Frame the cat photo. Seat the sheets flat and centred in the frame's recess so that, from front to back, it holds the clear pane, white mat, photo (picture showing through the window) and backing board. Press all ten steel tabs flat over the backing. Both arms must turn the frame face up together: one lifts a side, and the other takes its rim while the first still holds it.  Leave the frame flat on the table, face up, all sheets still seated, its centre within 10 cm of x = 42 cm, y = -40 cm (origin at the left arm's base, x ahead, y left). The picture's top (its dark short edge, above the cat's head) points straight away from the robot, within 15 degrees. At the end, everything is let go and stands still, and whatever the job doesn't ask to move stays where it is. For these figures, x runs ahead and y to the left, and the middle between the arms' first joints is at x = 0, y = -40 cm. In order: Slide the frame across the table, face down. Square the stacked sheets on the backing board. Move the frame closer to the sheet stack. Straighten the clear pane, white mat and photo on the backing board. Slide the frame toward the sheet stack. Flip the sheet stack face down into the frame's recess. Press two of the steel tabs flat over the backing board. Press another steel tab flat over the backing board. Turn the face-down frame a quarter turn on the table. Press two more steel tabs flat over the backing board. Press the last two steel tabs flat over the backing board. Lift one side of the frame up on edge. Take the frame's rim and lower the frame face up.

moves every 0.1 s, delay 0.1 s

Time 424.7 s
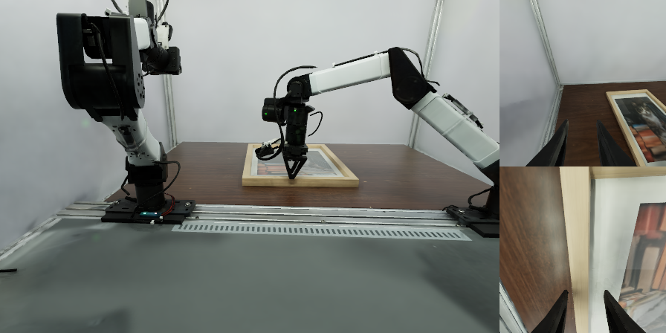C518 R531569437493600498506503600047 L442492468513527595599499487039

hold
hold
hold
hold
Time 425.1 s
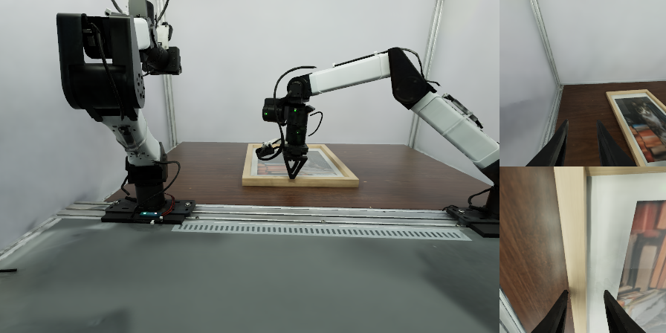C518 R531569438493600498506502600047 L442492468513527595599499487039

hold
hold
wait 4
R502480499
R504459499
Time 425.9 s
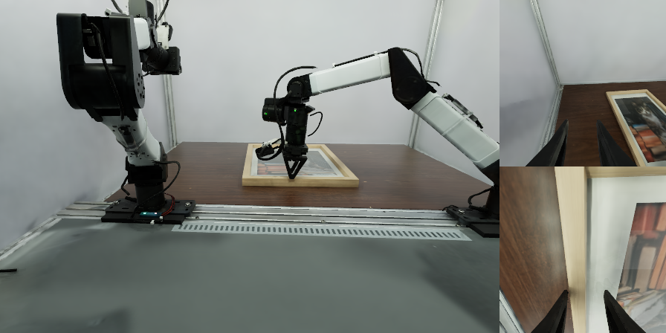C518 R531569438493600498505502600047 L442492468513527595599499487039

R520449501501505503500
R538447501502510505500
R554457500502514505505
R548452506505516510505
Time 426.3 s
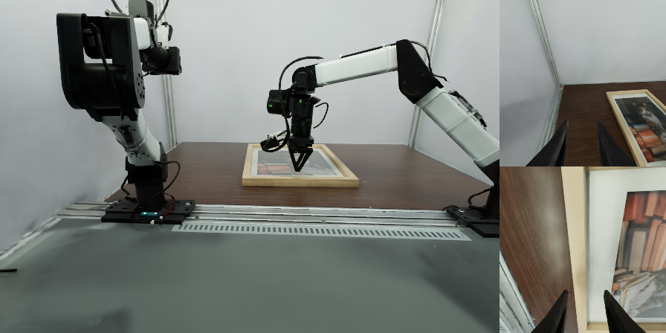C518 R542561436497600496510504599049 L442492468513527595599499487039

R535453511508516515500
R532461509508516514500
R534468508506516513500
R535470507506516512500
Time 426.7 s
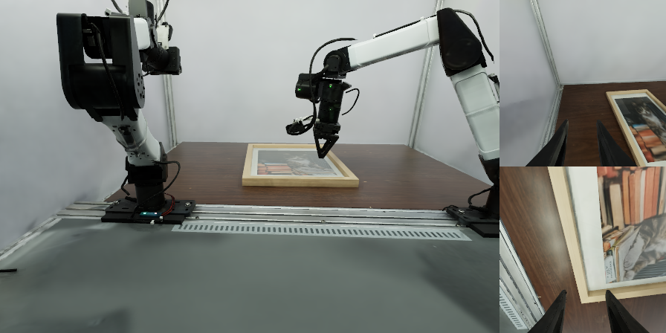C518 R555552439488599502523500597052 L442492468513527595599499487039

R536469508506516512500
R536468507506516512500
R536468506506515512500
R538470505505515512505
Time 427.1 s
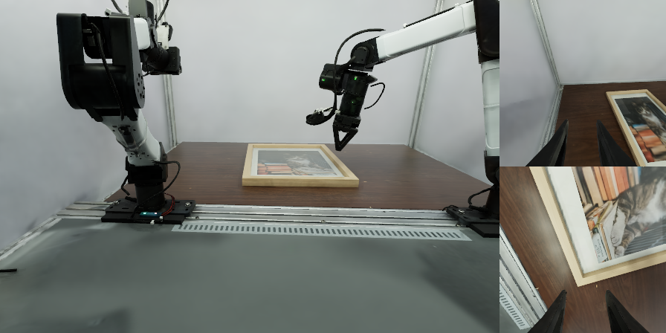C518 R568546441482598509537498593052 L442492468513527595599499487039

R538471504505515512505
R539472504505515511500
R538473503505514511500
R538474503504514511500
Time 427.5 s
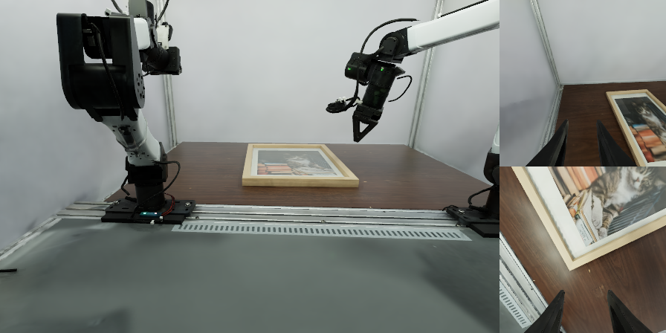C518 R582540443477596516550498587056 L442492468513527595599499487039

R536476502504513511500
R525481501503510509500
R520484498502507507500
R516487498502506506500
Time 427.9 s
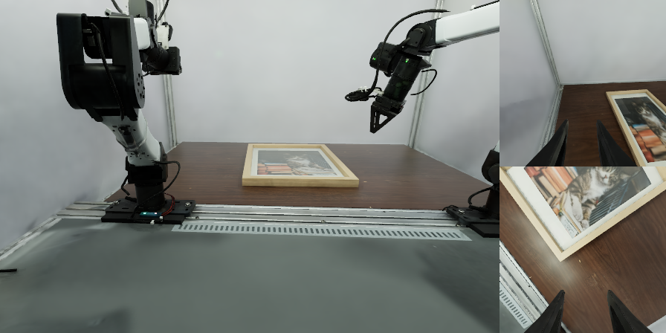C518 R593535445473593523561498580056 L442492468513527595599499487039

R517489496501505506500
R517488496501505505500
R514488496501504505500
R510490495501502504500
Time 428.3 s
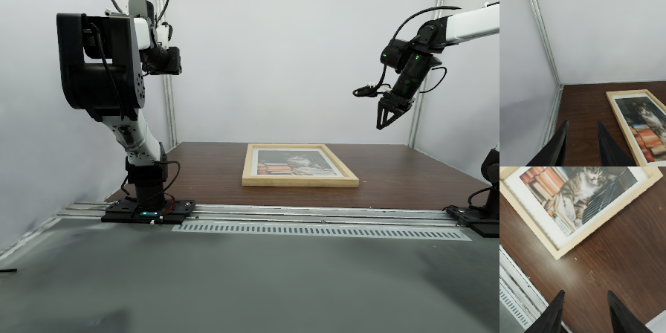C518 R598533446471592525565500576056 L442492468513527595599499487039

R509492494500502504500
R509492494501502504500
R509492494501502504500
R509492494501501503500
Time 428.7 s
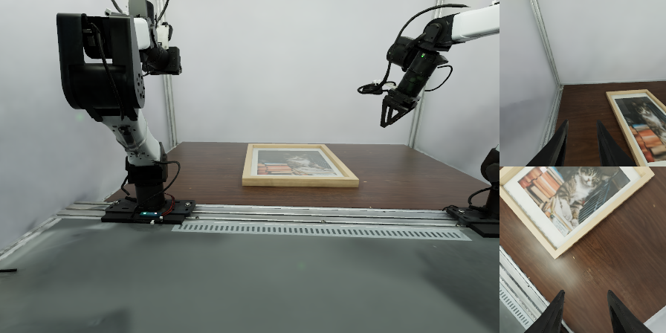C518 R600532446470592527568501574056 L442492468513527595599499487039

R506493494
R503494494
R501495494
R500495494
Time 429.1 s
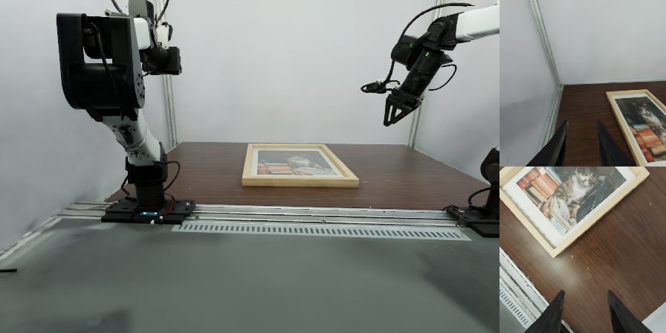C518 R602531446470591527568501573056 L442492468513527595599499487039

R500494494
R500494494
R500495495
R500497497
hold
